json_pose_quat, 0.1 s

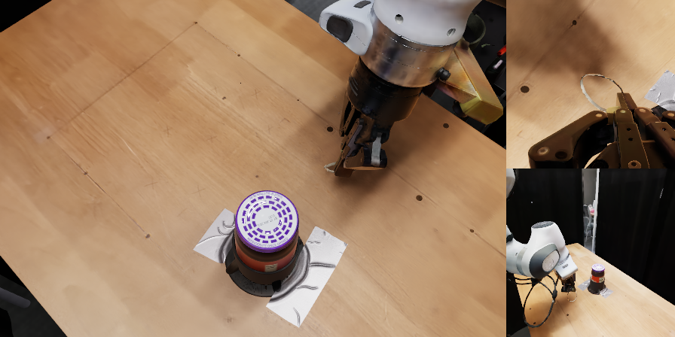R 521 107 58, 29 5 -96, 64 73 23, 1. Camera 796 236 597, -31 -34 -89, -74 67 0
{"arm": {"position": [0.521, 0.107, 0.058], "rotation": [0.127, 0.358, 0.922, 0.078], "gripper": 0.001}}

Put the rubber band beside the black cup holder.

{"arm": {"position": [0.521, 0.104, 0.068], "rotation": [0.141, 0.399, 0.900, 0.105], "gripper": 0.000}}
